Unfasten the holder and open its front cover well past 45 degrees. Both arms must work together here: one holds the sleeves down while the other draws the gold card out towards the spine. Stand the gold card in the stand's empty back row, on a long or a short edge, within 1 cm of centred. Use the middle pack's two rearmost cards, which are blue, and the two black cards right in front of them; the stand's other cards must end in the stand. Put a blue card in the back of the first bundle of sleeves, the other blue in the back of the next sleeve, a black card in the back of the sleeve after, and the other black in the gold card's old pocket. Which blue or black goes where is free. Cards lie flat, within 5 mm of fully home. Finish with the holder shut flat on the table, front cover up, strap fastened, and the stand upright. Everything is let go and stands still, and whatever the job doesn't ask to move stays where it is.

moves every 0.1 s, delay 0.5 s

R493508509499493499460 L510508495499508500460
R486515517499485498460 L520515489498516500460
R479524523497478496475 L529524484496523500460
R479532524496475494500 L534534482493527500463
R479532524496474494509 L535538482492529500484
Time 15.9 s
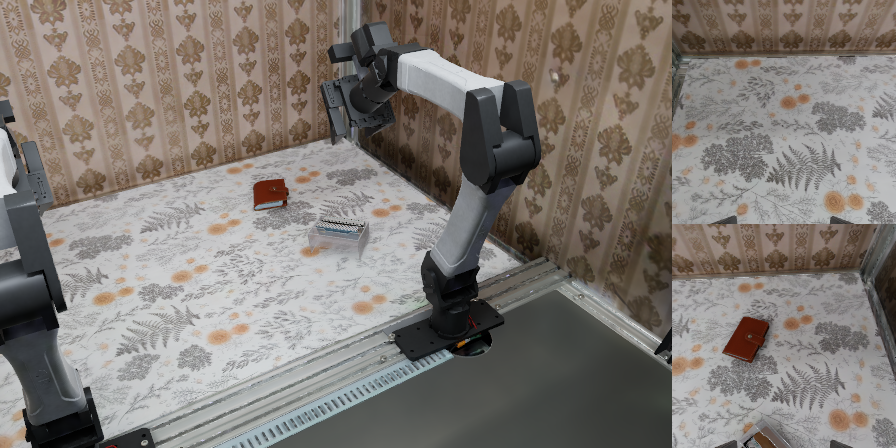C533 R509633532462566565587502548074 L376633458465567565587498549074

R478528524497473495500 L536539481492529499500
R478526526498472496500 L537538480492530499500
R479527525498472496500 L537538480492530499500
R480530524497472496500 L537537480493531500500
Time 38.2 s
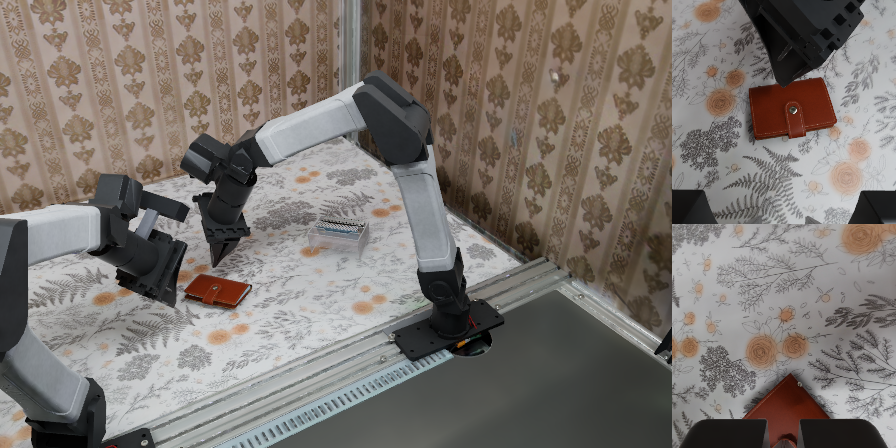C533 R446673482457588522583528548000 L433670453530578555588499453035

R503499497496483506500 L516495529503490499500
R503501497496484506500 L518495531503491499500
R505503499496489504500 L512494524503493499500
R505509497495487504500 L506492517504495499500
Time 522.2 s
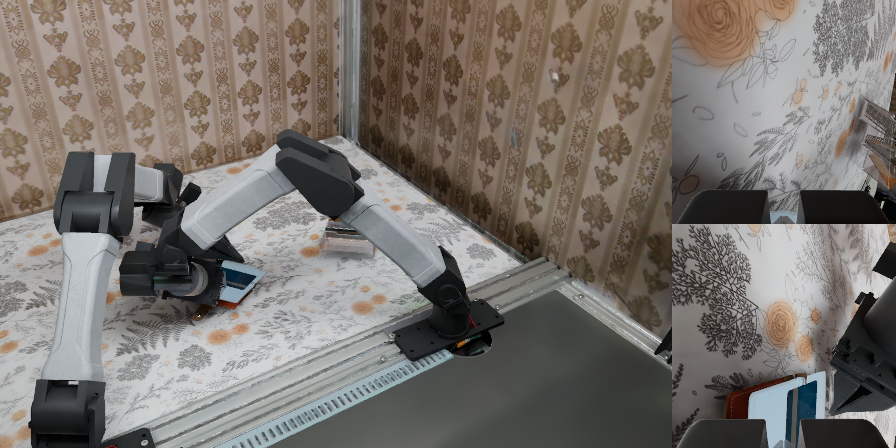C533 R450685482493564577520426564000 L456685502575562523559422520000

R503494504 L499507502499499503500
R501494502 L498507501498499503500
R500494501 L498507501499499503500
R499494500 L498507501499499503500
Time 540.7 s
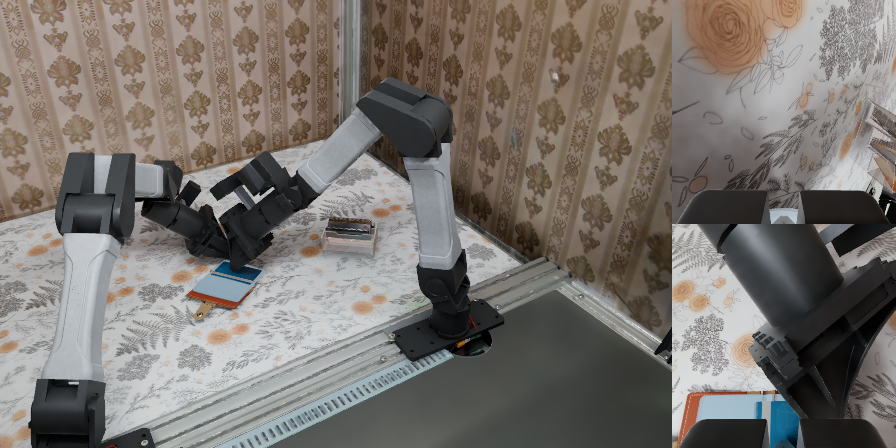C533 R452685494428568514535518592000 L455685502573565521561424522000

R502504502 L489504505
R502504502 L488505505
R502504502 L488505505
R502504502 L488505505501498502500
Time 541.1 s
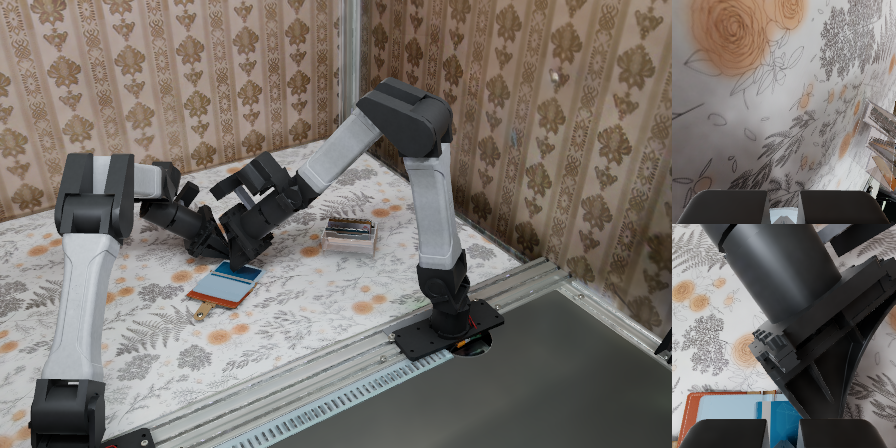C533 R452685494428568514535518592000 L454685503574564521560423522000

R502504502 L489505505501498502500
R502504502 L488505505501498503500
R502504502 L488505505501498503500
R502504502 L488505505501498503500
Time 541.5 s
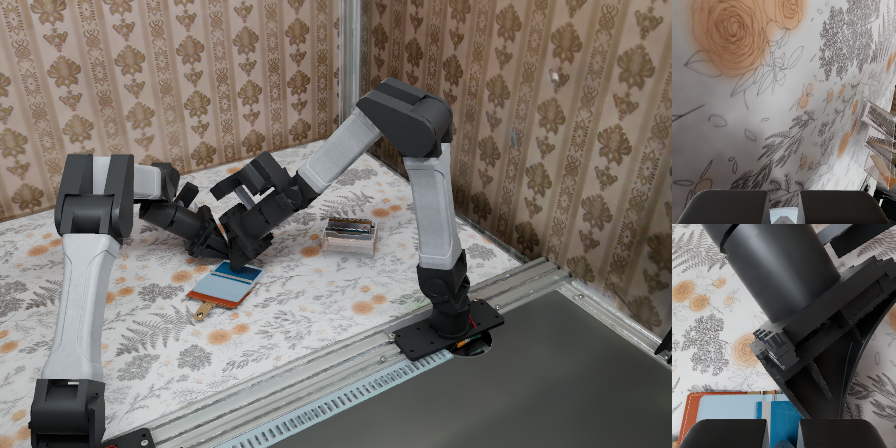C533 R452685494428568514535518592000 L454685503575563521559422522000

R502504502 L488505505501498503500
R502504502 L489505505501498503500
R502504502 L489505505501498503500
R502504502 L488505505501498503500
R502504502 L489505505501498503500
R502504502 L489505505501498503500
R502504502 L488505505501498503500
R502504502 L488505505501498503500
R502504502 L488505505501498503500
R502504502 L491502503501498503500
R502504502 L494499501501498503500
R502504502 L497496499501498503500
R502504502 L499494496501498503500
R502504502 L499491497501498503500
R502504502 L498488497500498503500
R502504502 L497486498
R502504502 L497482498
R502504502 L497479498
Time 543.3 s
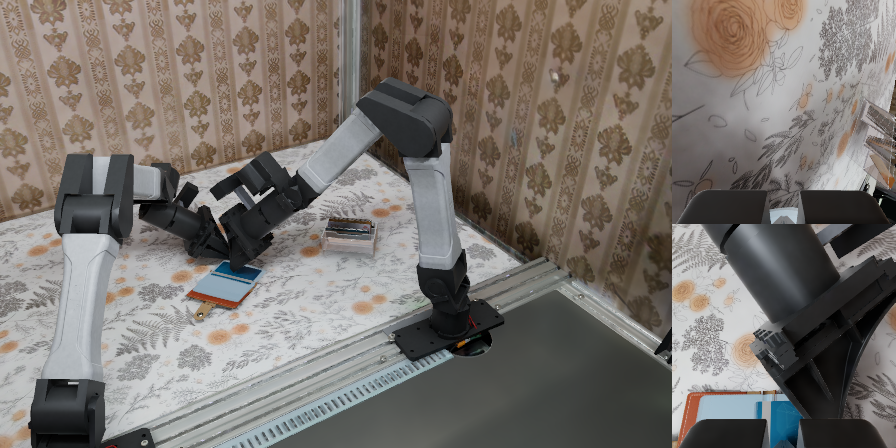C533 R452685494428568514535518592000 L454685503575562521559422521000

R502504502 L496477499
R502504502 L496477500
R502504502 L497477500
R502504502 L496479502
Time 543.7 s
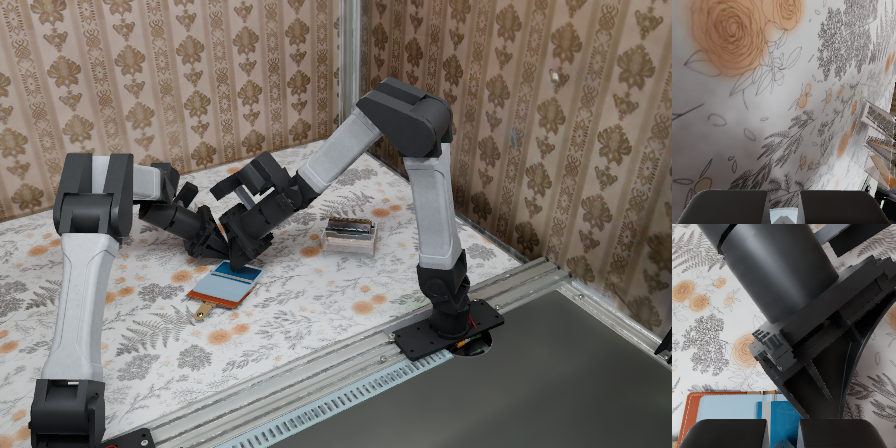C533 R452685494428568514535518592000 L454685503575563522559422521000

R502504502 L494480504
R502504502 L492482506
R502504502 L492484506503500498500
R502504502 L493487507503500497500
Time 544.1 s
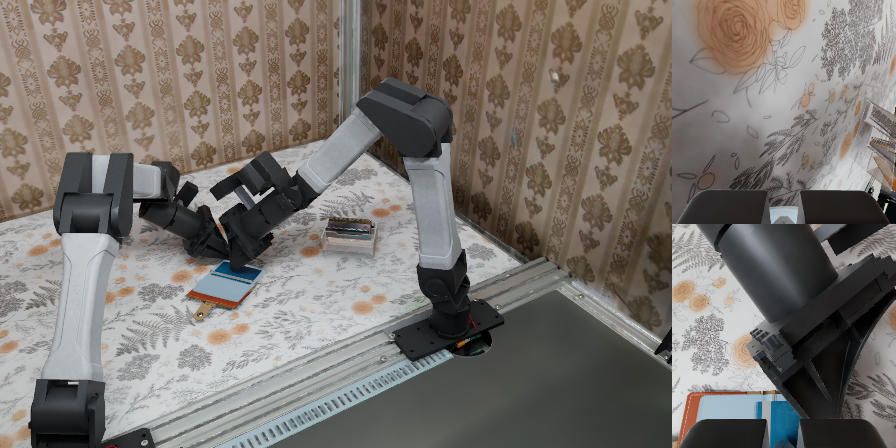C533 R452685494428568514535518592000 L454685502573565522561424522000

R502504502 L494489507503500496500
R502504502 L494491506502500497500
R502504502 L494494506502499497500
R502504502 L494493506503499498500
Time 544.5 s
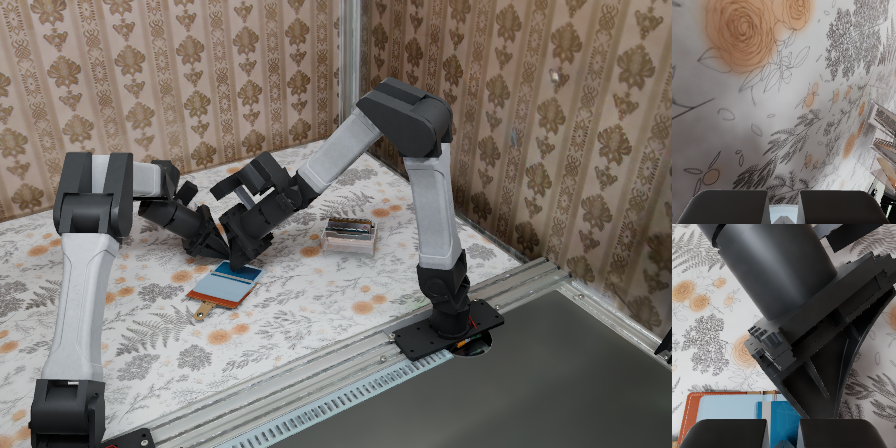C533 R452685494428568514535518592000 L453685502572567521563425523000

R502504502 L494493506502499498500
R502504502 L494494505
R502504502 L494493505
R502504502 L494493505
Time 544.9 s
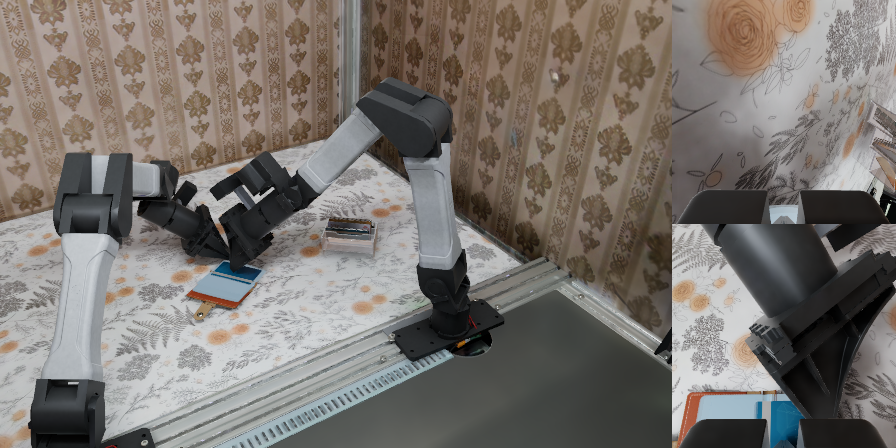C533 R452685494428568514535518592000 L453685502572566521562425523000

R502504502 L494493505
R502504502 L494494505
R502504502 L495494505
R502504502 L498494503
R502504502 L501494502
R502504502 L503494500
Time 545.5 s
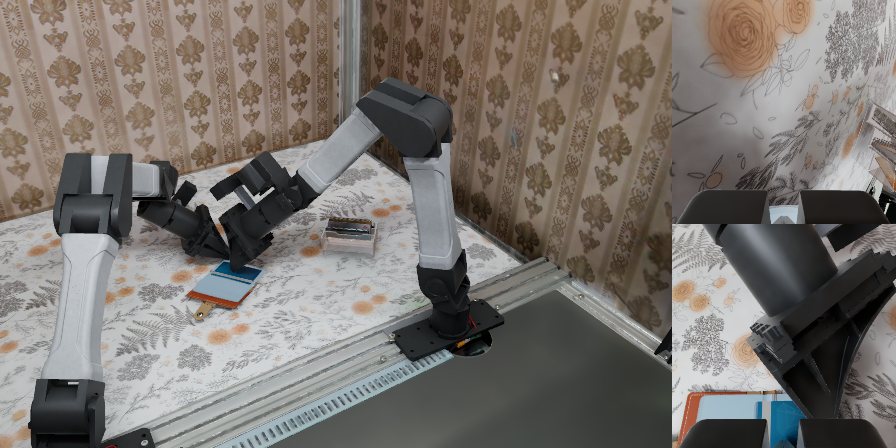C533 R452685494428568514535518592000 L453685503573565521561424523000

R502504502 L503494500
R502504502 L503494500
R502504502 L503494500
R502504502 L503494500
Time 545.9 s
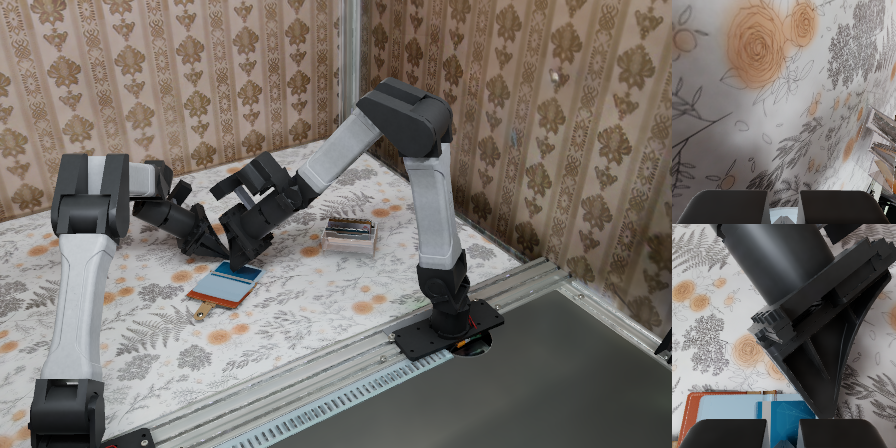C533 R452685494428568514535518592000 L451685504573565522561424523000

R502504502 L503494500
R502504502 L503494500
R502504502 L503494500
R502504502 L503495500
R502504502 L502497500
R502504502 L502499501
R502504502 L502501501
R502504502 L502504501
R502504502 L502506500
R502504502 L502507500
R502504502 L502507498
R502504502 L502507497
R502504502 L502507497
R502504502 L502507497
R502504502 L502507497
R502504502 L502507496
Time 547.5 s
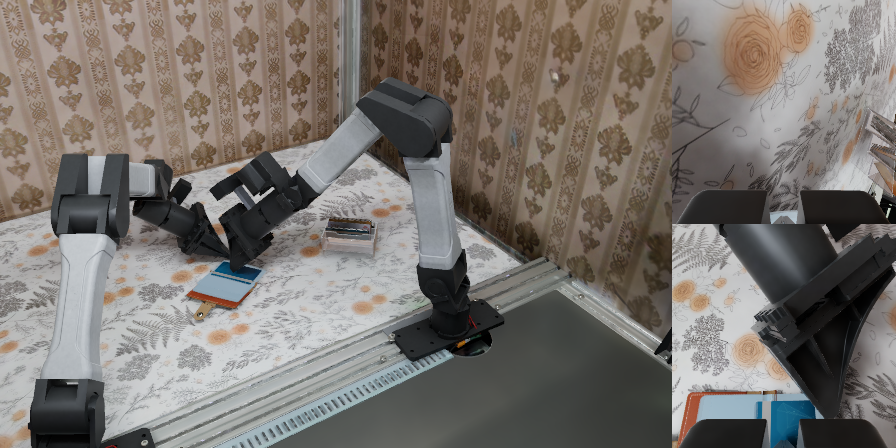C533 R452685494428568514535518592000 L451685505572565524561424521000

R502504502 L502507496
R502504502 L502507495
R502504502 L502507495
R502504502 L501507495
R502504502 L501507495
R502504502 L501507496
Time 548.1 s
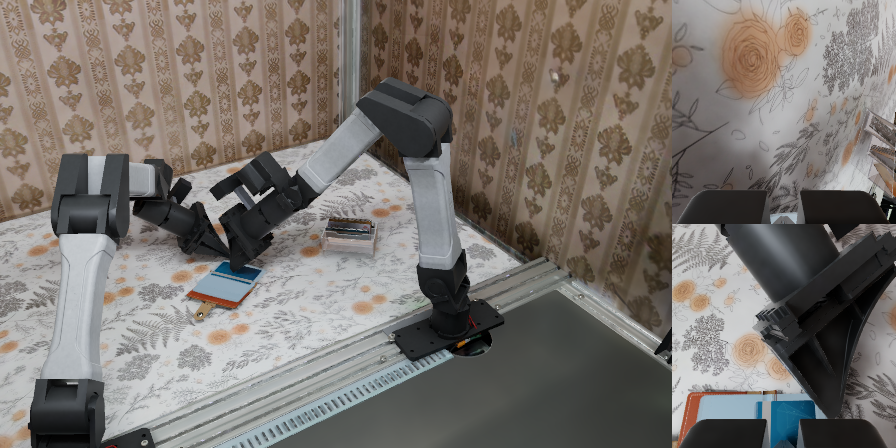C533 R452685494428568514535518592000 L451685505572565525561424521000

R502504502 L500506496
R502504502 L499506496
R502504502 L500506496
R502504502 L499506497
R502504502 L500506496
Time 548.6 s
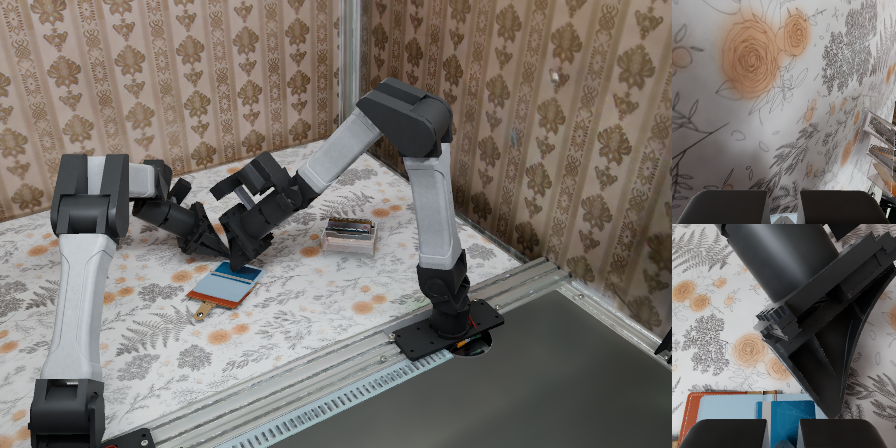C533 R452685494428568514535518592000 L451685505573564525560423520000

R502504502 L500505497
R502504502 L500505497
R502504502 L500505497
R502504502 L500505497
R502504502 L500505497
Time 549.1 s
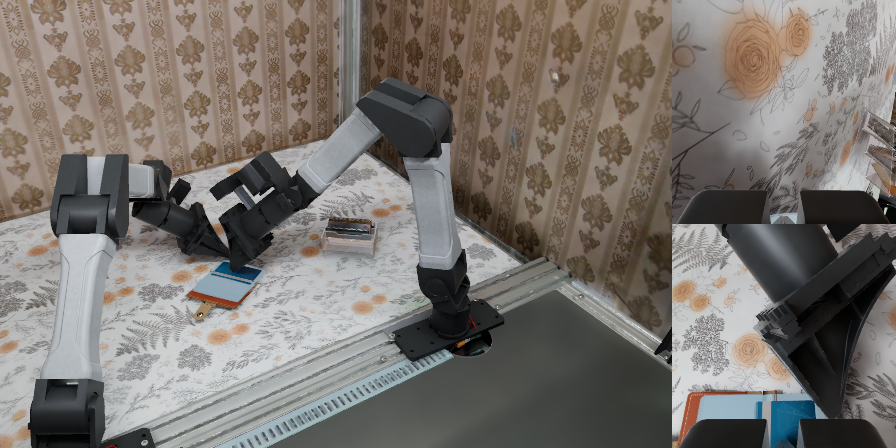C533 R452685494428568514535518592000 L451685505573563525560423521000

R502504502 L500505497
R502504502 L500505497
R502504502 L500505497
R502501502 L500505497
R501498501 L500505497
R500495501 L500505497
R500493502 L500505497
R501490503507501495540 L500505497
R502487504512501490540 L500505497
R503484509518502487540 L500505497
R505482518523504486530 L500505497
R505483526522506491514 L500505497
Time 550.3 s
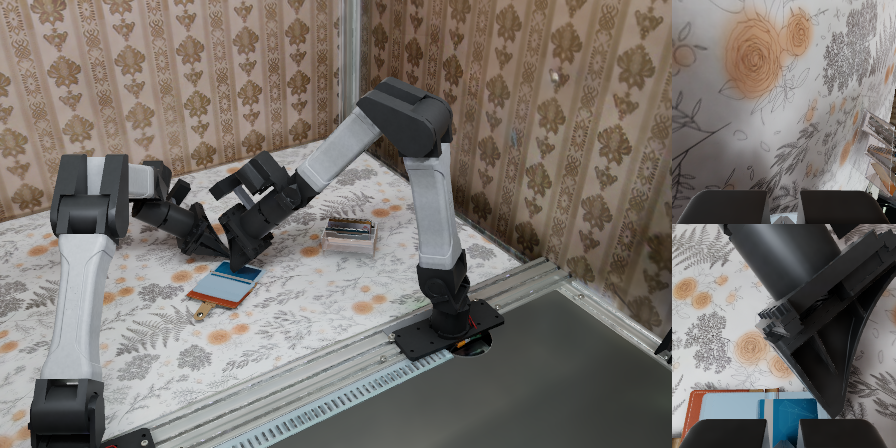C533 R453685493429569512535519592000 L451685505574563525559422521000

R500483530518507497505 L500505497
R497483531515507501500 L500505497
R495484530513507502500 L500505497
R494485528512506503500 L500505497
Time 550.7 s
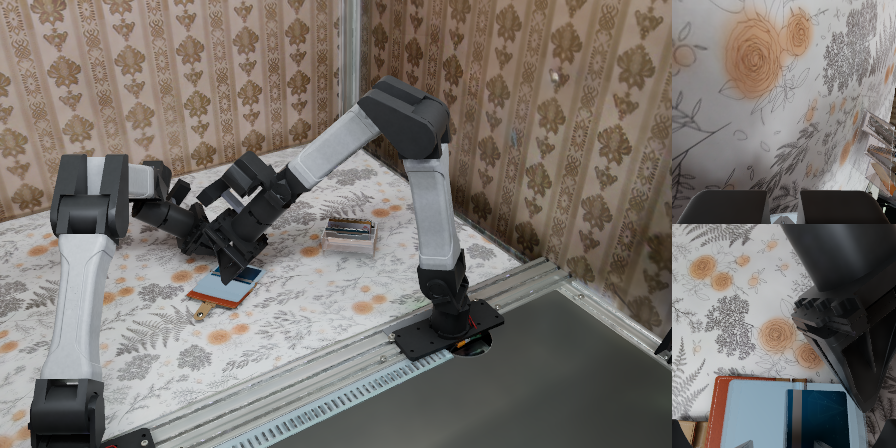C533 R453684486437577509530514594053 L451685505574563525559422521000

R493486526511506503500 L500505497
R494488526511506503500 L500505497
R494489526511506503500 L500505497
R494491527511506503500 L500505497
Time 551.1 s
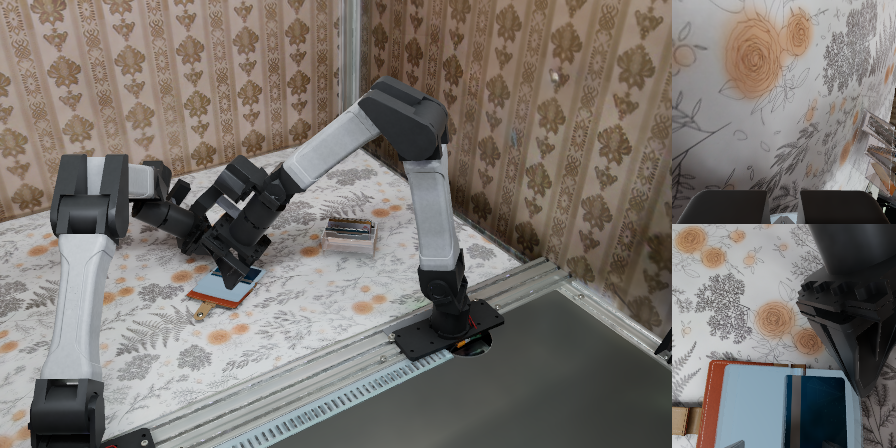C533 R455685486443581515530504595062 L451685505574563525559422521000

R494492526511505503500 L500505497
R495494525510505502500 L500505497
R496495523510505502500 L500505497
R497495523510505502500 L500505497
R498495523510505501500 L500505497
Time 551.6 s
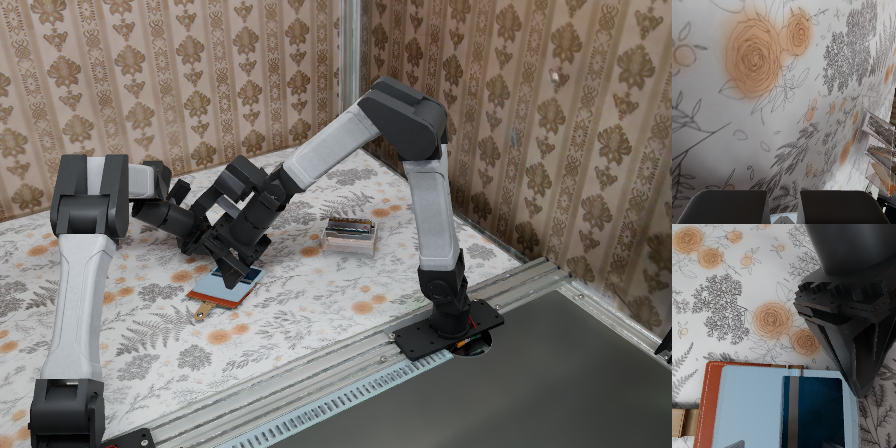C533 R455685486443581515531504595062 L451685505574563525559422521000

R499495522509505501500 L500505497
R499495522509505501500 L500505497
R499495522509505501500 L500505497
R501495520508505500500 L500505497
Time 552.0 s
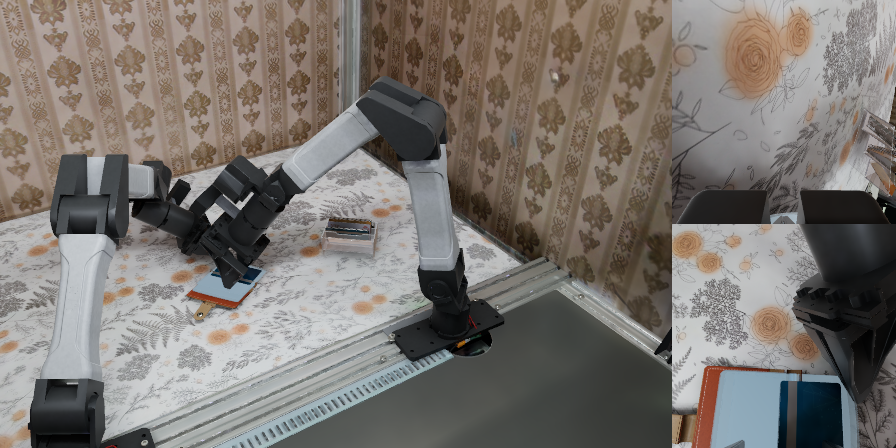C533 R454685487442580516531503595062 L451685505574563525559422521000

R501495519508505500500 L500505497
R502495517507504500500 L500505497
R501494514505504500500 L500505497
R501494510503503501500 L500505497
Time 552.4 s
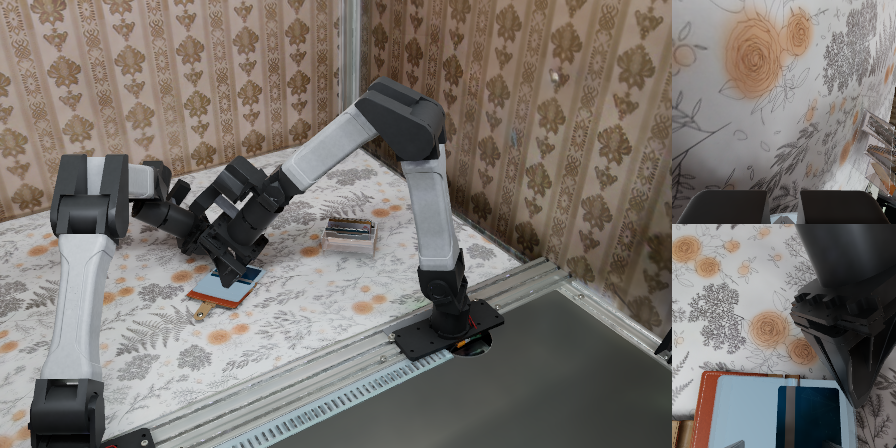C533 R453685488442579517531502595062 L451685505574563525559422521000

R500495508503502501500 L500505497
R500495508502502501500 L500505497
R500495504 L500505497
R498496499 L500505497
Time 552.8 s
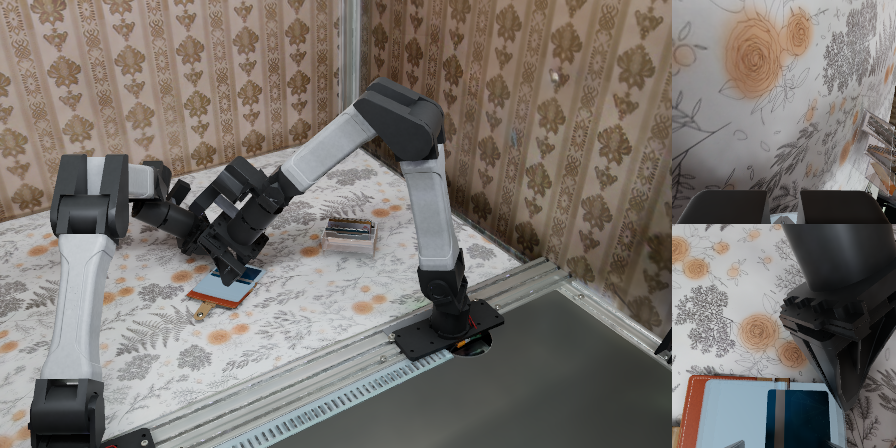C533 R453685490442579522533498595062 L451685505574563525559422521000

R498496499 L500505497
R498496499 L500505497
R498496499 L500505497
R498496499 L500505497
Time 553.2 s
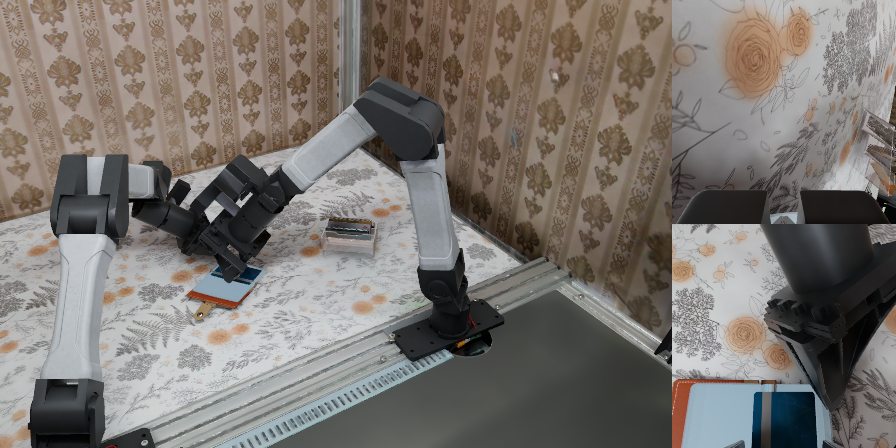C533 R454685493443578525535495594062 L451685505574563525559422521000

R498496499 L500505497
R498496499 L500505497
R498496499 L500505497
R498496499 L500505497
R498496499 L500505497
R498496498 L500505497
R498496498 L500505497
R498497498 L500505497
R498497498 L500505497
R498499498 L500505497
R498499498 L500505497
R498499498 L500505497
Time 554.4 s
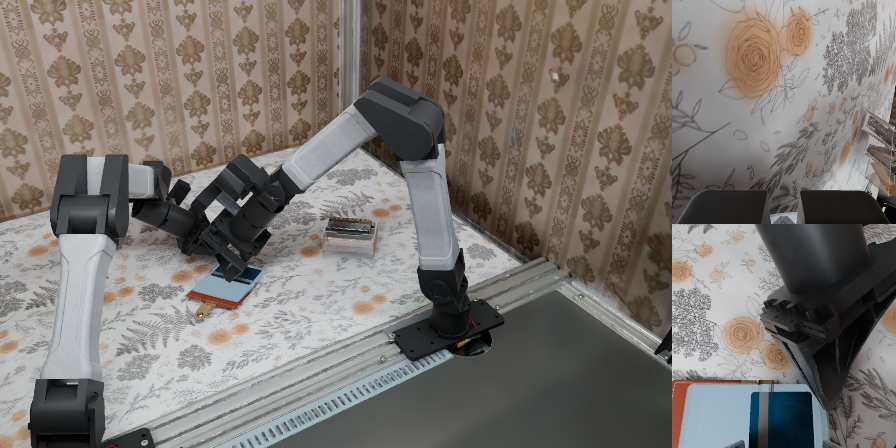C533 R454685493443578526535495593062 L451685505574563524559422521000

R498499499 L500505497
R499499499498500501500 L500505497
R499499499497500502500 L500505497
R499499499496500502500 L500505497
R499499500495500502500 L500505497
R500499501495501502500 L500505497
R499499501495501502500 L500505497
R499499500495501502500 L500505497
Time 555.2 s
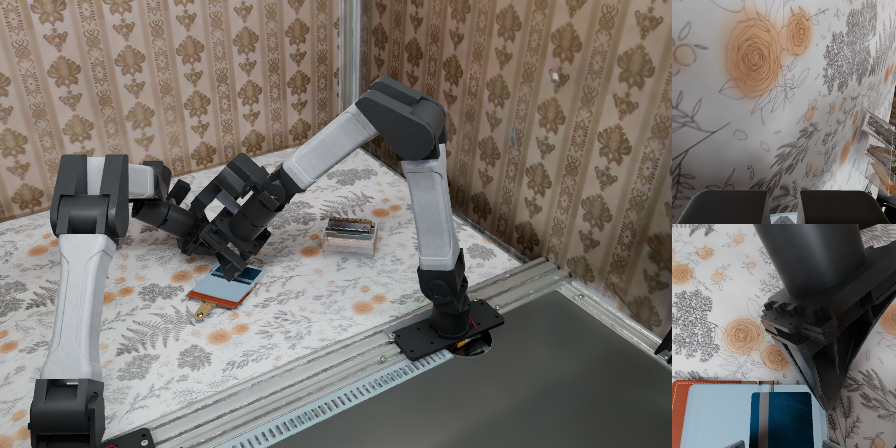C533 R454684493443578525535495594062 L451685505574563524559422521000

R499500500496501502500 L500505497
R499501500497501502500 L500505497
R500502500497501501500 L500505497
R500503501 L500505497
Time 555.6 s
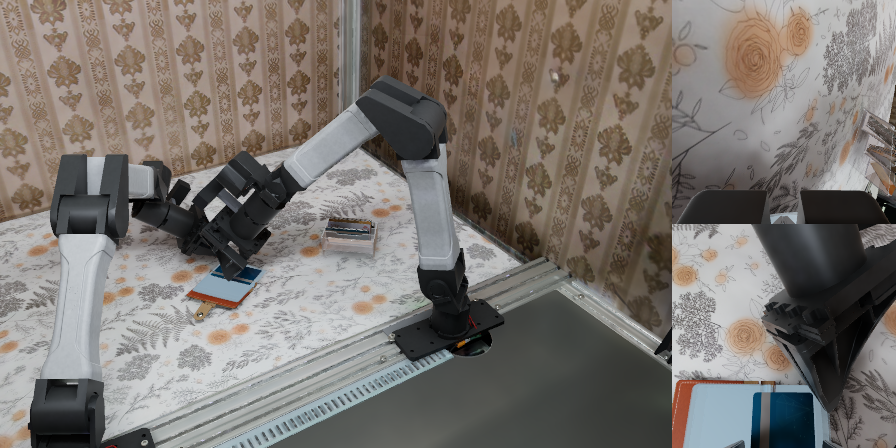C533 R454684493442578522534499594062 L451685505574563524559422521000

R500503501 L500505497
R500503501 L500505497
R500503500 L500505497
R500503501 L500505497
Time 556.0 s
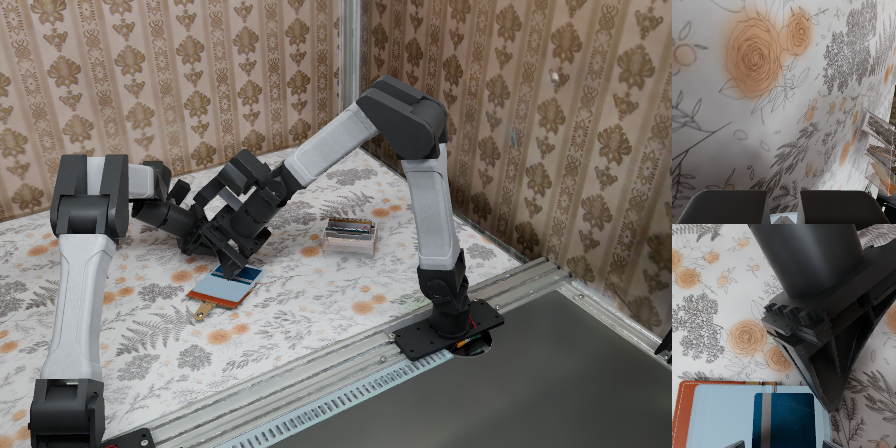C533 R454684493441578521534501594062 L451685505574563524559422521000

R500503501 L500505497
R500503501 L500505497
R500503500 L500505497
R500503500 L500505497
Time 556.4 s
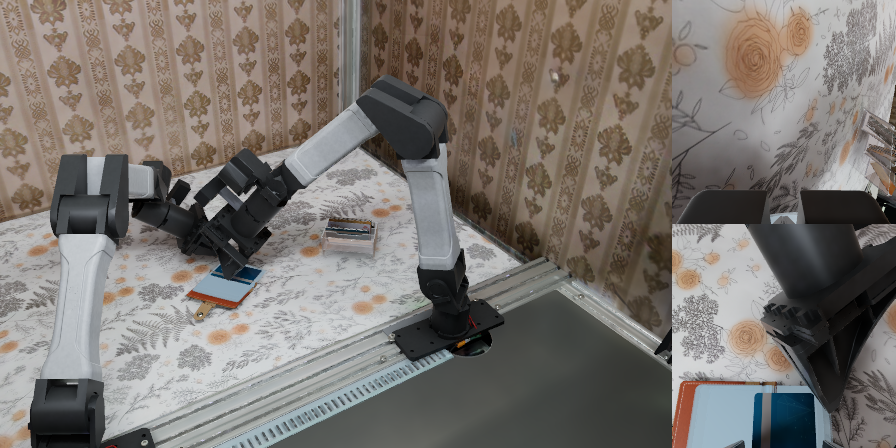C533 R454684493440578520534503594062 L451685505574563524559422521000

R501504500 L500505497
R501504500 L500505497
R501504499 L500505497
R502504499 L500505497
R502504499 L500505497
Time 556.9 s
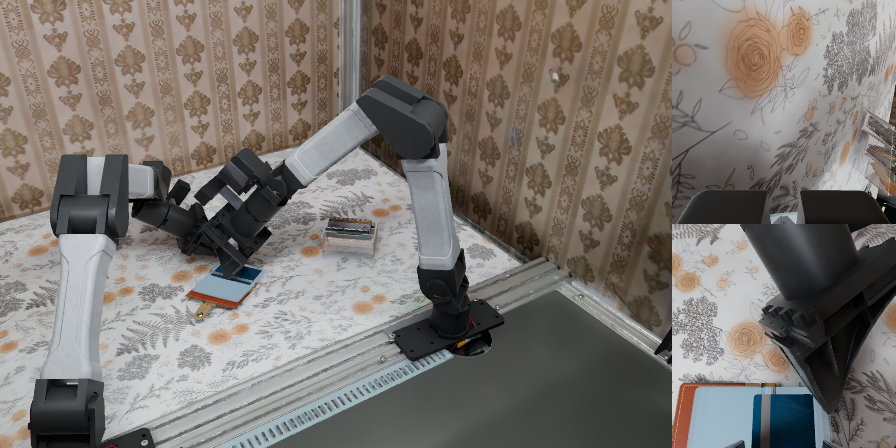C533 R453683493440577520535504594062 L451685505574563524559422521000

R502504499 L500505497
R502504499 L500505497
R502505499 L500505497
R502506499 L500505497
R502506499 L500505497
R503507499 L500505497
R503507499 L500505497
R503507499 L500505497
R504508498 L500505497
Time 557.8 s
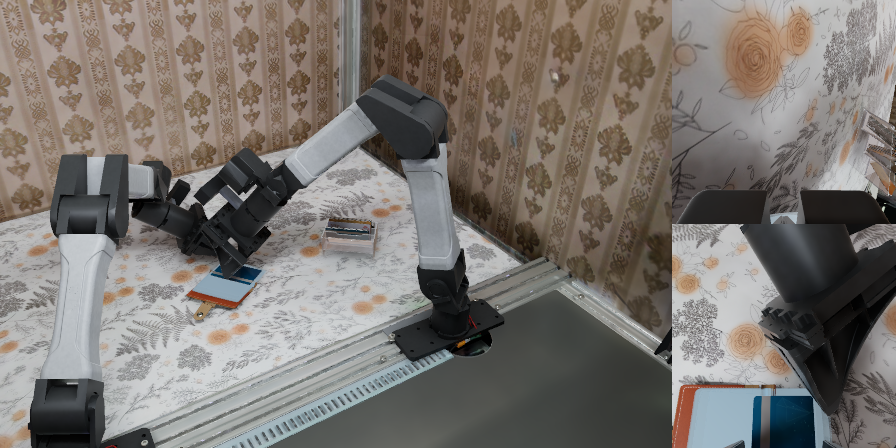C533 R453683493439577520535504594062 L451685505574563524559422521000

R505508498 L500505497
R505508498 L500505497
R505508498 L500505497
R506508497 L500505497
